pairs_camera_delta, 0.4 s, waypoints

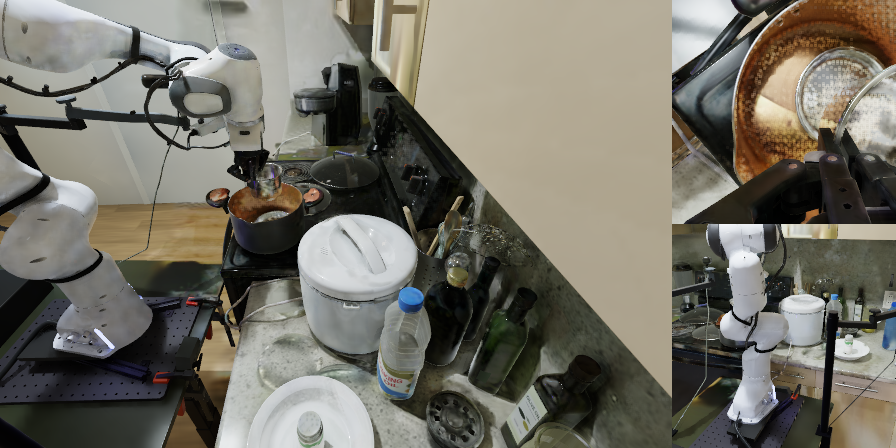R -233 -113 856, -13 63 76, 56 -59 58, 4. Camera 639, 0 -80 -59

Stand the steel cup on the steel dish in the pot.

position x=+3 y=+57 z=+86 rotation rx=-0.9 ry=+0.8 rz=+1.6 grip=-4
